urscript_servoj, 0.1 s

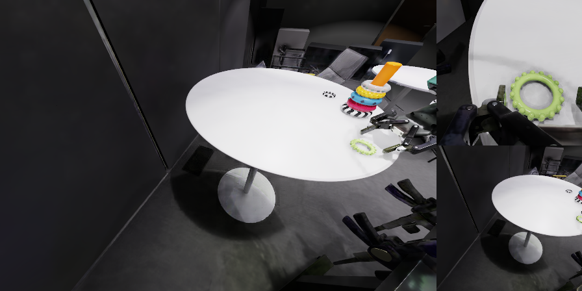R joints -27 29 -7 -135 68 116 16, 418 -83 30, 27 77 -58, 95 -32 1, 80. Camera 351 492 328, 62 -30 -73, -43 -90 1
servoj([-0.4753, 0.4989, -0.1277, -2.3567, 1.1805, 2.0296, 0.2707])
rq_move(23)

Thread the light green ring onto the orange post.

servoj([-0.4663, 0.5481, -0.1101, -2.3361, 1.2096, 2.0455, 0.2522])
